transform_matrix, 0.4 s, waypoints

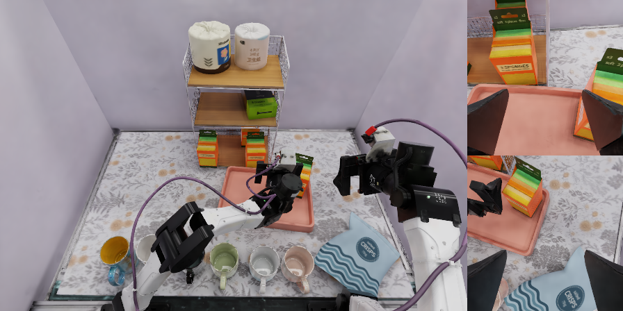R 293 -313 295, 79 17 -58, 20 -98 -1, 90. L 427 -129 162, 99 -3 -11, -3 -100 -3, 90. Camera -97 12 862, 64 0 -77, 0 -100 0
right matrix: 0.573 0.200 0.795 0.293 0.109 -0.980 0.167 -0.313 0.812 -0.009 -0.584 0.295; gripper: 0.090
left matrix: 0.113 -0.030 0.993 0.427 -0.036 -0.999 -0.026 -0.129 0.993 -0.033 -0.114 0.162; gripper: 0.090

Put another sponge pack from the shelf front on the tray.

right matrix: 0.573 0.198 0.795 0.293 0.109 -0.980 0.166 -0.313 0.812 -0.009 -0.584 0.294
left matrix: 0.170 0.023 0.985 0.476 -0.016 -1.000 0.026 -0.075 0.985 -0.020 -0.169 0.127
